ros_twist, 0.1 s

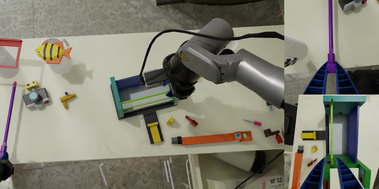R 440 -40 156, -6 24 -97, 96 28 1, 27. L 241 466 58, 49 3 -87, -4 -100 -6, 16. Camera 138 31 1125, 28 1 -96, 2 -100 0

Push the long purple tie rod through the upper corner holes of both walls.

right_twist: {linear: {x: -0.027, y: -0.114, z: 0.134}, angular: {x: 0.50, y: -0.24, z: -0.09}}
right_gripper: {position: 0.028}
left_twist: {linear: {x: 0.045, y: -0.045, z: 0.026}, angular: {x: 0.56, y: -0.52, z: -0.46}}
left_gripper: {position: 0.000}
